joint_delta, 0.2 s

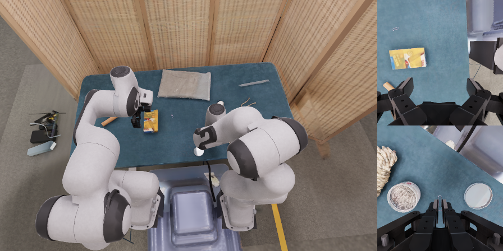R joints -8 -6 34 -166 9 161 113, 321 -116 76, 1 -1 -100, -63 78 -1, 6. L joints -1 -40 0 -154 -1 112 45, 324 241 302, -3 -1 -100, -100 2 3, 85. Camera -178 -7 1217, 45 2 -89, 2 -100 -1

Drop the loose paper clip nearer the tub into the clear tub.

R503491496501514488486494
